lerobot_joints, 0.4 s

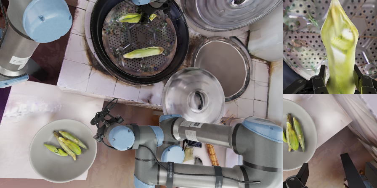R joints 30 -71 -134 -62 89 46, -49 -120 154, -1 6 -100, 96 -28 -2, 87. L joints -119 -121 -78 -78 92 16, 518 51 142, -9 8 -99, -72 -70 1, 44. Camera -23 27 1030, 22 -23 -95, 52 -79 31
{"right_j1.pos": 30.3, "right_j2.pos": -70.9, "right_j3.pos": -133.9, "right_j4.pos": -61.9, "right_j5.pos": 88.9, "right_j6.pos": 45.6, "right_grip.pos": 100, "left_j1.pos": -118.7, "left_j2.pos": -121.0, "left_j3.pos": -77.8, "left_j4.pos": -77.9, "left_j5.pos": 91.8, "left_j6.pos": 16.3, "left_grip.pos": 51}

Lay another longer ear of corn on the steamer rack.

{"right_j1.pos": 41.6, "right_j2.pos": -86.0, "right_j3.pos": -129.9, "right_j4.pos": -49.8, "right_j5.pos": 88.3, "right_j6.pos": 52.0, "right_grip.pos": 100, "left_j1.pos": -115.8, "left_j2.pos": -133.0, "left_j3.pos": -68.4, "left_j4.pos": -76.4, "left_j5.pos": 93.0, "left_j6.pos": 19.5, "left_grip.pos": 5}
